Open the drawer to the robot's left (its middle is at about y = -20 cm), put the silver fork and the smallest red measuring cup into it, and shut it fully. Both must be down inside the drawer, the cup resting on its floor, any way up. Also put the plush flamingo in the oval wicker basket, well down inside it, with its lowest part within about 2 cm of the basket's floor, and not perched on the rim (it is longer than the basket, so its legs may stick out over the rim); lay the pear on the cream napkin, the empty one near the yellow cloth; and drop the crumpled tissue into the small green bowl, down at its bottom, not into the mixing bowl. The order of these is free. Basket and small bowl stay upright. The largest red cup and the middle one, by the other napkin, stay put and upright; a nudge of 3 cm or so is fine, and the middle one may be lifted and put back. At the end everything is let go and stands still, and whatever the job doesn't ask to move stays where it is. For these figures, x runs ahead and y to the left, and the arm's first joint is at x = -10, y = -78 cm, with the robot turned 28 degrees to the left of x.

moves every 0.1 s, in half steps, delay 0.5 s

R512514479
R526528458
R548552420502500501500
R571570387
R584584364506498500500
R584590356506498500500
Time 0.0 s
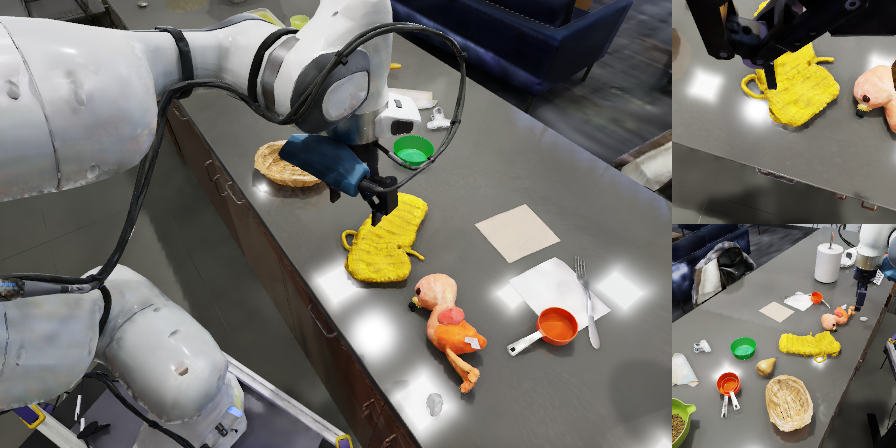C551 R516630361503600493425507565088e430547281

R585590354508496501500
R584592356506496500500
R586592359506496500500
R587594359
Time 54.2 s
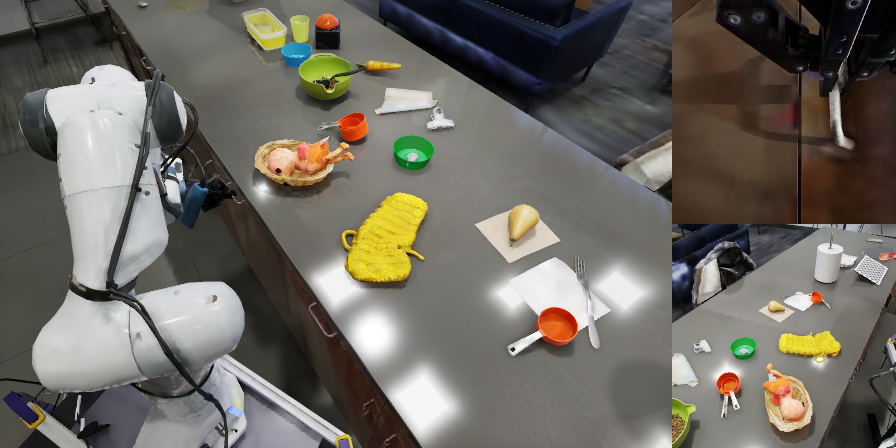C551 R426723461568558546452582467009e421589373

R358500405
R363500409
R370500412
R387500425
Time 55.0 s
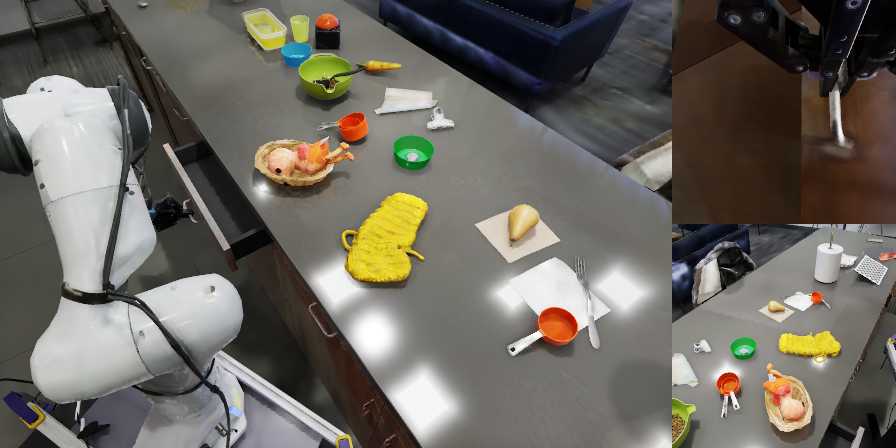C551 R394723439568558545452581467009e408589368

R488500491
hold
R504500501
R504500501
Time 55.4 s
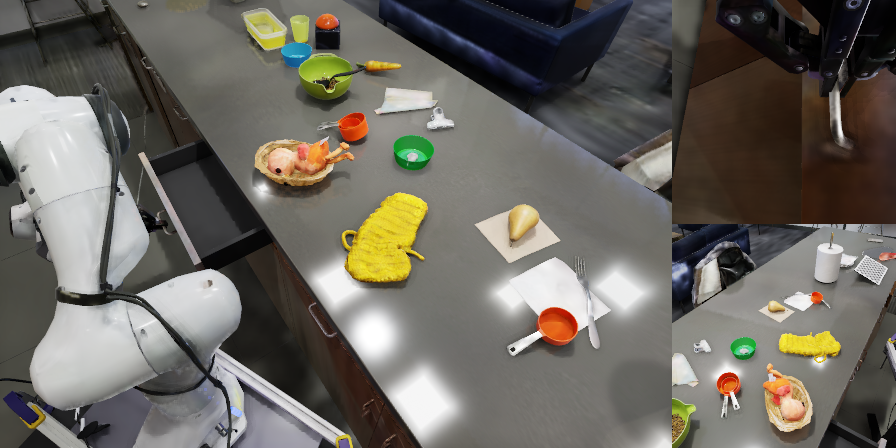C551 R379723429567559546452581466009e402590364

R504500501
R504500501
R504500501
R504500501
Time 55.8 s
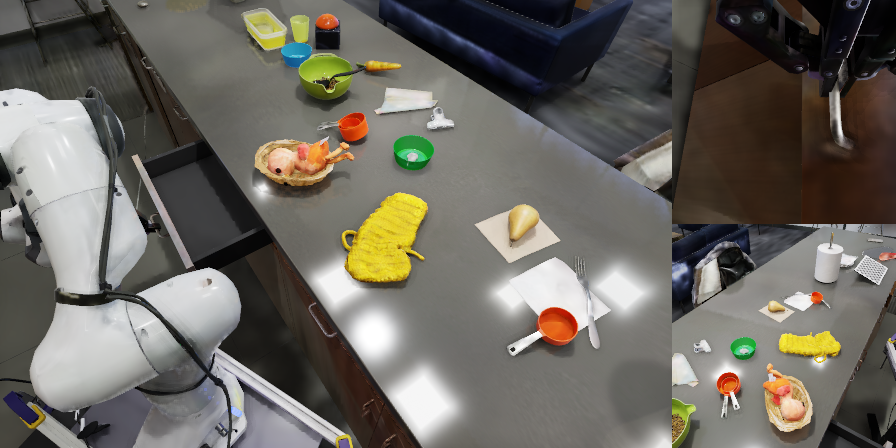C551 R376723427567559546452581467009e400591363

R504500501
hold
hold
hold
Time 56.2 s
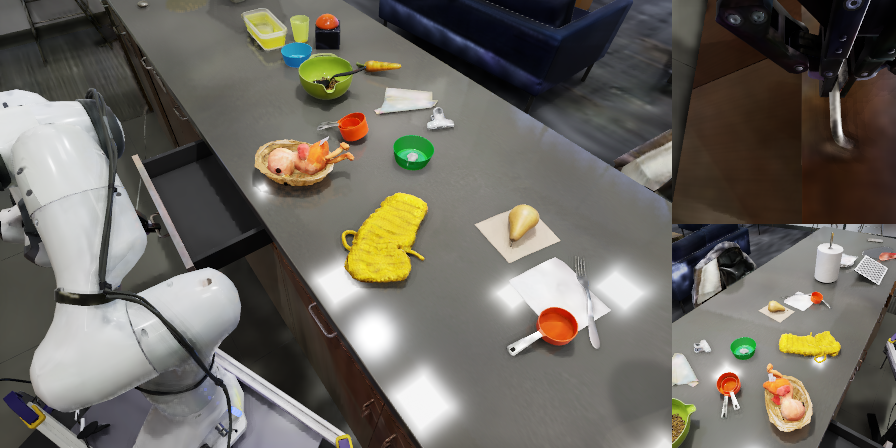C551 R376723427568558545452581467009e399591363

hold
hold
hold
R500500500500498500530
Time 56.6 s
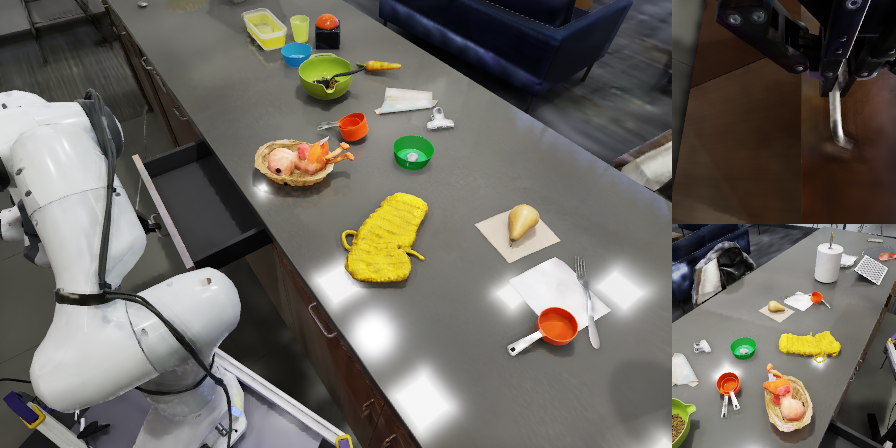C551 R376723427568558545452582468009e399591363

R500500500500498500530
R500500500500498500529
R494502500499498502520
R491500501501498503510
R491500501
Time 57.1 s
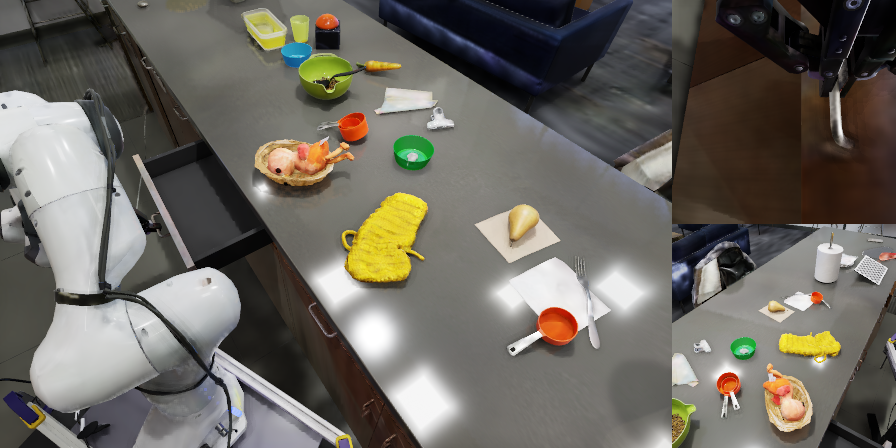C551 R376723427568557545452582468009e399592363

R491500501
R492500504
R494500504
R496500505
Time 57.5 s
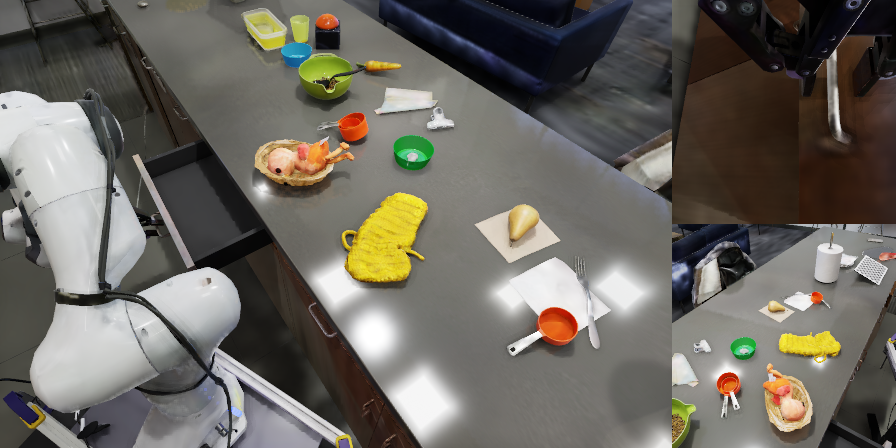C551 R377723427569557545453582468038e399592363

R496500505
R496500505
R496500505
R477484492
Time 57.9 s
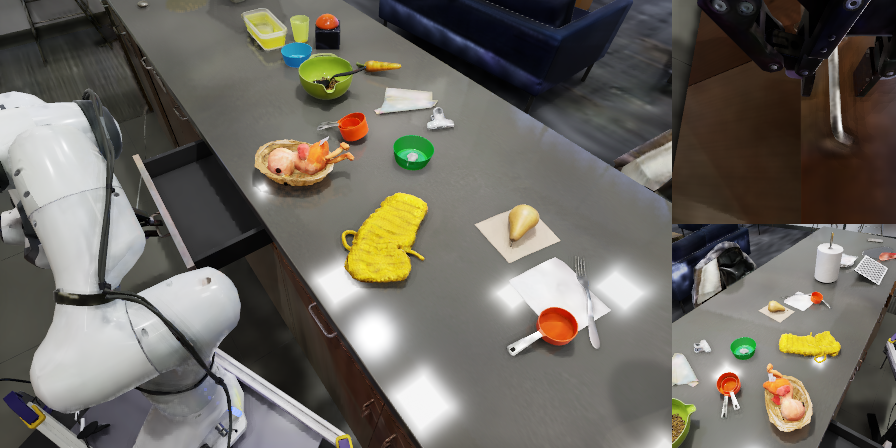C551 R376723427569557546453582468038e398591363

R460468477
R452426470494494504500
R454390462489490507500
R497352480482484508500
R541326498477480511500
R599342526471476515500
R643364546467472516500
R674404559465472515500
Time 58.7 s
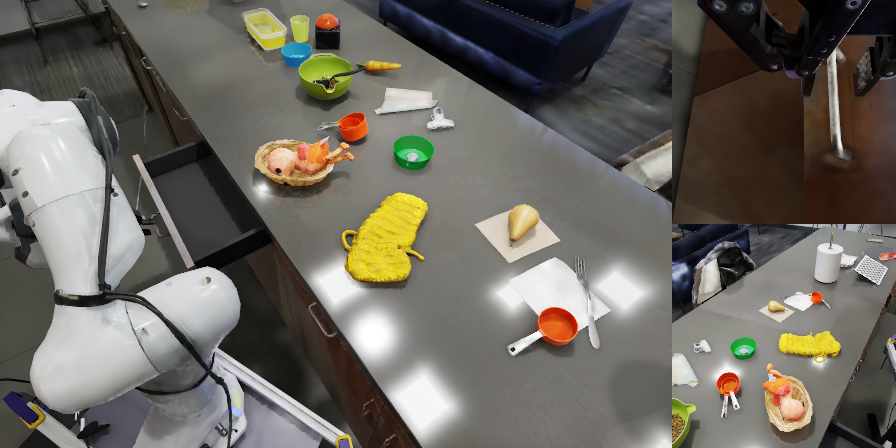C551 R370719426566559547451581467038e399588361

R684434561465470513500
R680456561464468512500
R671466562464466512500
R663470566462466512500
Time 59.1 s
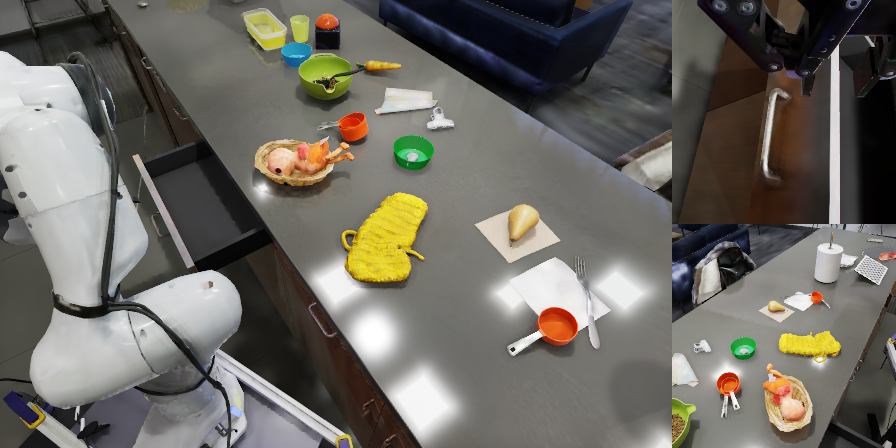C551 R371697430556567549450575456038e409571355

R657468570460464511500
R654468575460464511500
R649468582461462509500
R645468591461462507500
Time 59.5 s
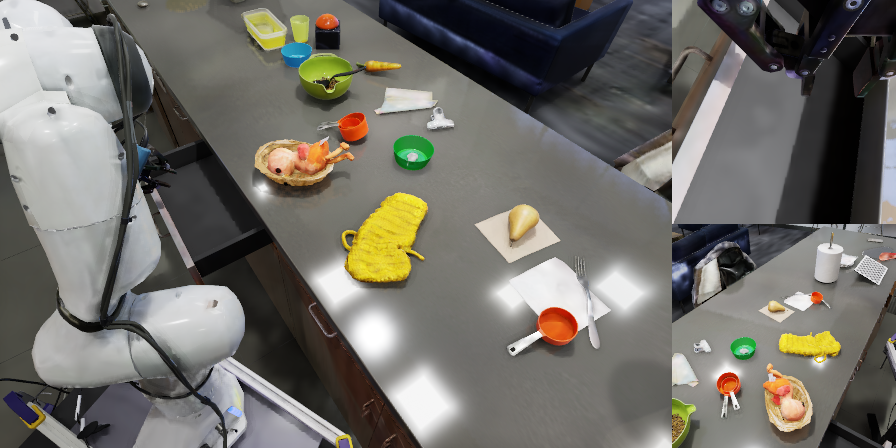C551 R397686443544578545453562438038e429558348

R642472596461462507500
R638478601461464507500
R639486602460466505500
R638490606460468505500
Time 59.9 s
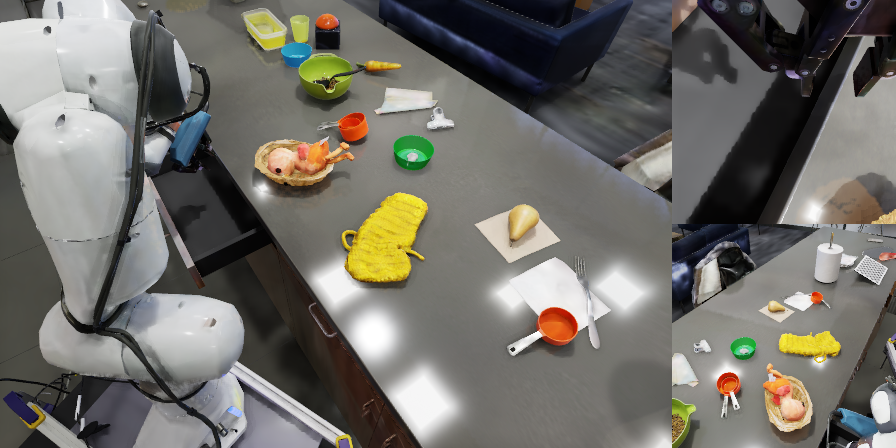C551 R426680456532589533463544418038e442555347

R637492608460468505500
R638492612463470503500
R639494615464474504500
R636496611468478505500
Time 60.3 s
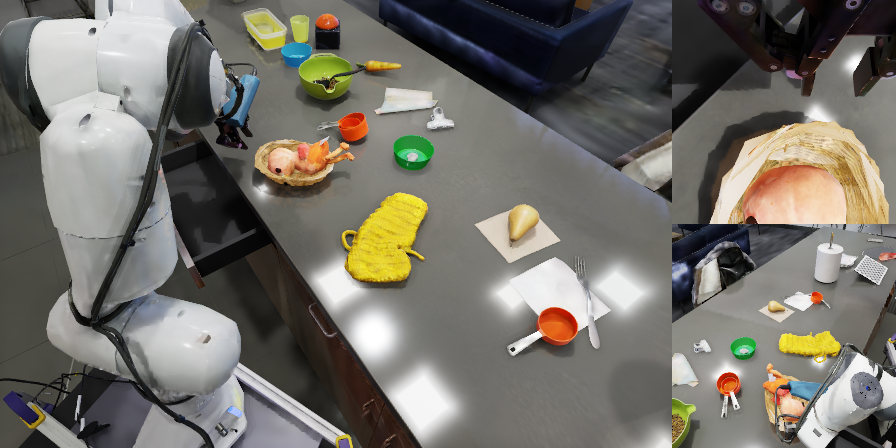C551 R447674467527593524476531408038e450558350

R627498606474482507500
R589508582480488508500
R569504572488492509500
R555498560491494507500
